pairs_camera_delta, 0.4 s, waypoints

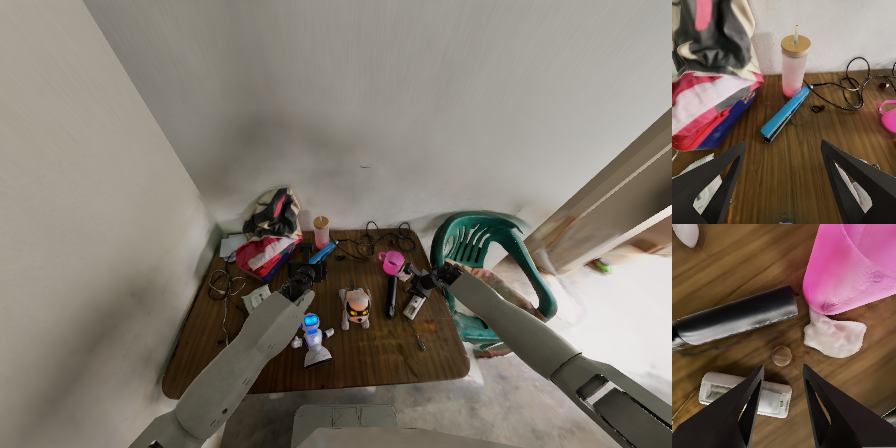R 333 280 877, -36 47 81, 54 -60 59, 47. L -101 154 760, -1 -15 99, 100 2 1, 88. Base. Camera 865, 1 -69 -73

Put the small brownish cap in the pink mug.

R: position x=-6 y=+8 z=+14 rotation rx=+0.0 ry=+0.1 rz=+0.1 grip=+1 | L: position x=+0 y=+0 z=+0 grip=+2 | base forward=+0 left=+0 turn_left=+0.0
